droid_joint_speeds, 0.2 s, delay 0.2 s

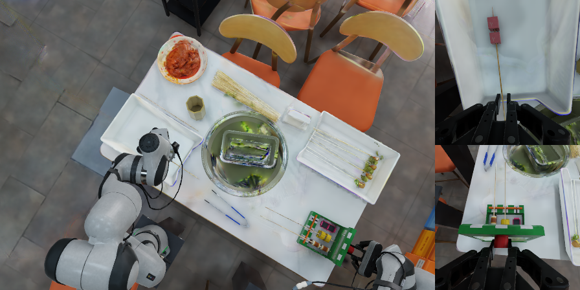R joints 2 0 -31 -134 22 117 -138, 419 -422 187, -3 43 -90, 100 9 1, 27. L joints -3 -8 22 -159 -3 150 -61, 359 391 95, -1 -7 -100, 99 -13 0, 16. Camera 352 144 1475, 12 8 -99, 52 -85 0

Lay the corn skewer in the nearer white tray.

[0.00, 0.00, 0.00, 0.00, 0.00, 0.00, 0.00, 0.71, -0.38, 0.11, -0.20, 0.17, -0.08, -0.10, 0.45, 0.82]
